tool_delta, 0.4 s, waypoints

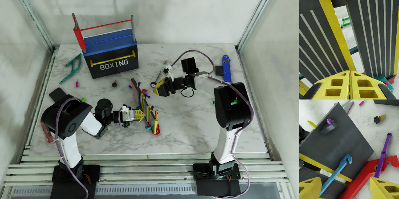R 37 813 529, -93 36 -3, 19 56 81, 54. L -28 854 408, 98 14 15, 10 28 -95, 0. Camera 946, 0 87 50, 100 -1 0

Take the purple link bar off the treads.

R442538517453500468478 L499501500500500499500
